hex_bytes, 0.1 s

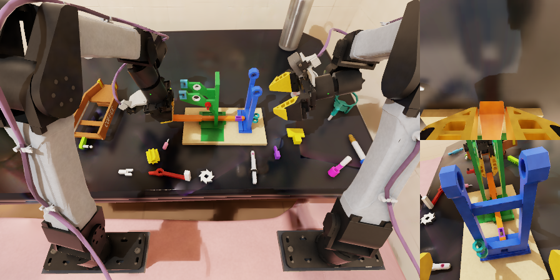R 174 422 428, -94 34 3, 9 15 98, 93. L -119 509 439, 23 97 1, -1 -1 100, 17. Camera 547, 0 82 57, 100 0 0

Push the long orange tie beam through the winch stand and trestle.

8008008008008008000128058007FF8028027F6FFF
